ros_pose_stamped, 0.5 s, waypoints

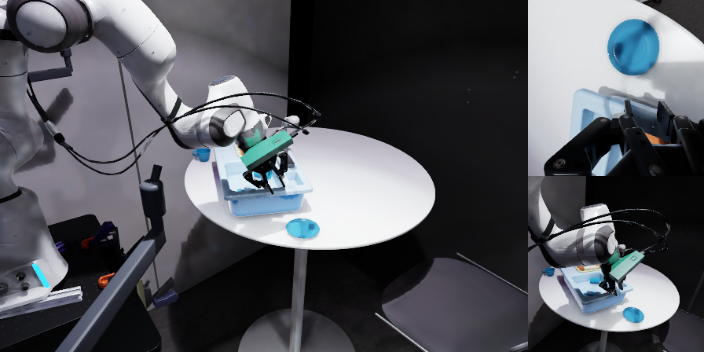R 622 -155 124, 38 -16 -91, -88 22 -41, 34. Camera 39 -903 673, 51 71 -48, 81 -58 0
pose: {position: {x: 0.6223, y: -0.1554, z: 0.1235}, orientation: {x: -0.596, y: 0.774, z: -0.184, w: 0.106}}
gripper: {position: 0.0340}

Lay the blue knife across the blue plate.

pose: {position: {x: 0.6010, y: -0.0657, z: 0.1279}, orientation: {x: -0.759, y: 0.640, z: -0.114, w: 0.040}}
gripper: {position: 0.0337}
